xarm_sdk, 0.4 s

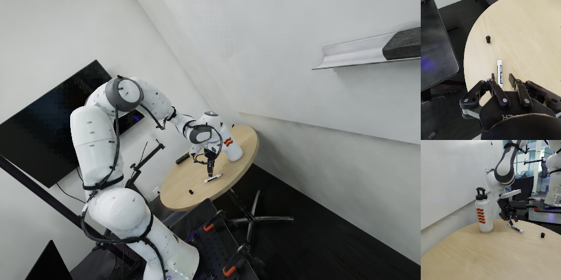R 293 392 50, -49 26 -83, 48 88 -1, 44. Camera 269 -598 598, 12 92 -37, 77 -32 -55
arm.set_servo_cartesian([292.8, 392.3, 49.5, -179.1, -33.5, 150.8])
arm.set_gripper_position(428)

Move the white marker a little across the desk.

arm.set_servo_cartesian([293.6, 391.5, 38.4, -179.6, -33.2, 151.1])
arm.set_gripper_position(426)
